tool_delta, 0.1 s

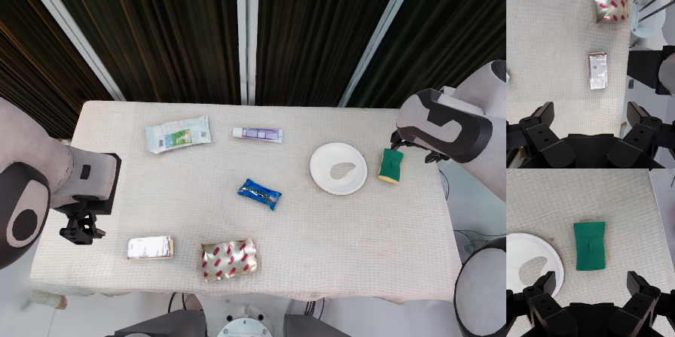R 428 728 329, -2 100 0, 93 2 -36, 85. L -287 563 134, -1 100 -5, 0 -5 -100, 85. Camera 867, 0 93 37, 100 0 0

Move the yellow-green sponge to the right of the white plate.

R497504495498501499500
